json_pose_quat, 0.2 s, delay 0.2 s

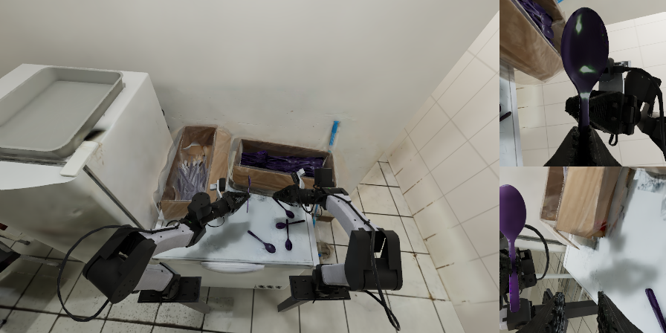R 292 -122 229, 25 88 -41, 19 -46 -87, 24. L 277 -1 256, 49 -87 -8, -16 -18 97, 7. Camera -116 12 940, 62 -3 -79, -1 -100 3
{"right": {"position": [0.292, -0.122, 0.229], "rotation": [0.518, -0.841, -0.015, -0.157], "gripper": 0.024}, "left": {"position": [0.277, -0.001, 0.256], "rotation": [0.632, 0.727, 0.103, 0.249], "gripper": 0.007}}

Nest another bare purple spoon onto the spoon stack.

{"right": {"position": [0.301, -0.157, 0.159], "rotation": [0.380, -0.897, -0.116, -0.191]}, "left": {"position": [0.247, -0.005, 0.210], "rotation": [0.515, 0.808, -0.064, 0.278], "gripper": 0.000}}
